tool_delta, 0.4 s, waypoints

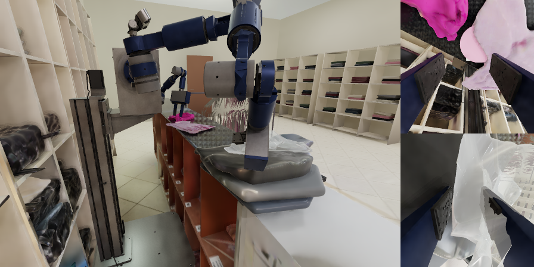R 151 201 503, 19 66 73, 17 -75 64, 33. L -167 252 1383, -16 97 -20, 79 0 -61, 56. Camera 320, 0 28 96, 100 0 0

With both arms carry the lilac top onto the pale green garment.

R500490454517499500511 L500500500500500500499
